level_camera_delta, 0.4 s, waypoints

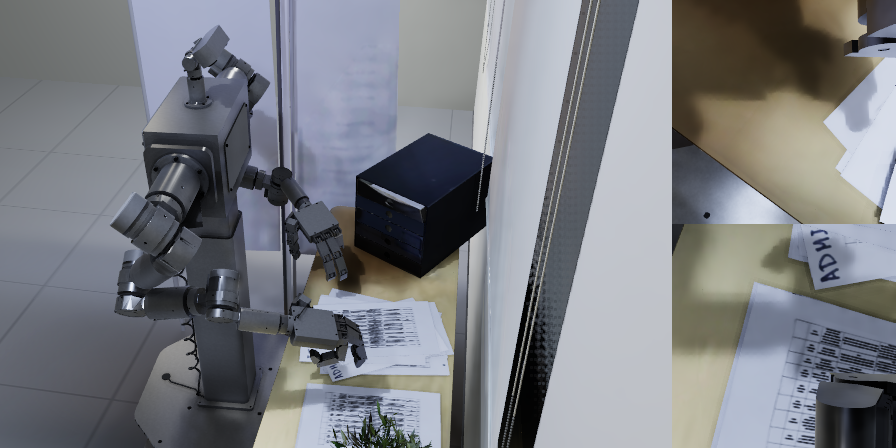R -39 1229 1265, -14 95 27, -90 -23 37, 121, tips -60 -30 151, -101 -167 147, -76 -187 143, -6 -90 63. L -57 1278 1682, -16 99 4, 83 15 -54, 120, tips -61 50 146, -89 183 129, -69 212 123, -11 105 32. Camera 1374, 0 56 83, 100 0 0

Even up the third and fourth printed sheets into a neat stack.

R500500500500500500502t500499500i500500500m500500500r500500501 L498497501500500500504t500501500i500500500m500500500r500500500
